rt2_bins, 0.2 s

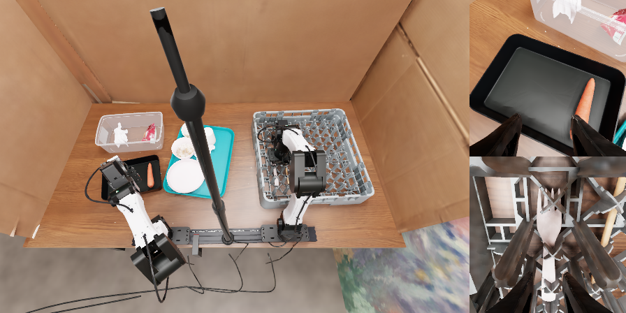R 314 -247 78, -2 2 -100, 3 -100 -2, 21. L 218 407 175, 57 41 -71, 58 -81 0, 42. Camera -158 -20 1018, 48 -3 -88, -3 -100 1

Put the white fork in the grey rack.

0 128 128 128 128 128 128 198 128 128 128 128 128 128 141
